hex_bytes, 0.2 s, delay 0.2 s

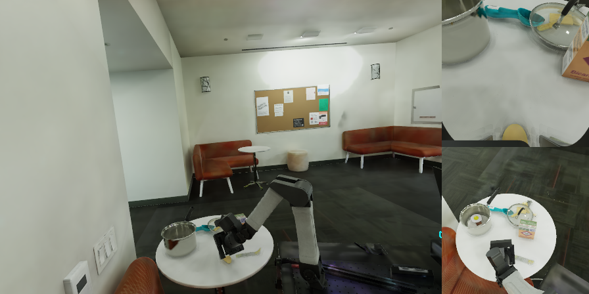R -29 618 896, -39 61 69, 88 1 48, 62. Camera 646, -1 14 99, 100 9 0

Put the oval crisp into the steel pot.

7D07FA81A7FA7D97FC2C6
